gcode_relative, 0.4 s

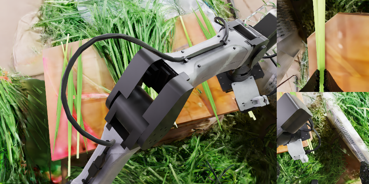R 270 -248 309, 46 2 -89, 3 -100 0, 94. L 338 -168 31, 14 -19 -97, -29 93 -22, 7. Camera -7 16 688, 43 12 -89, 5 -99 -10

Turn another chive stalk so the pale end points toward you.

T2 G91 G1 X-0.6 Y1.1 Z-1.3 A1.1 B2.1 C0.0 S5.8
